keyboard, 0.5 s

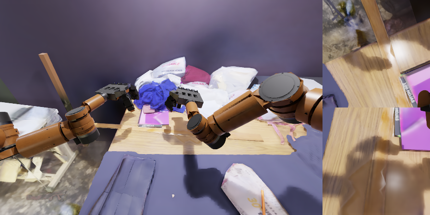R 72 495 657, -42 91 4, -61 -25 -76, 61, tips -95 -73 150, -111 -134 154, -87 -154 152, -37 -90 43, -19 -109 35. L -178 479 660, 34 94 -9, -24 18 95, 101, tips -97 63 158, -140 168 148, -116 189 146, -37 90 43, -18 109 35. Base. Camera 601, 0 60 80, 100 0 0

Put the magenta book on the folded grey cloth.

R> x1 L> a7 f13 s6 k1 q4 j5 x1
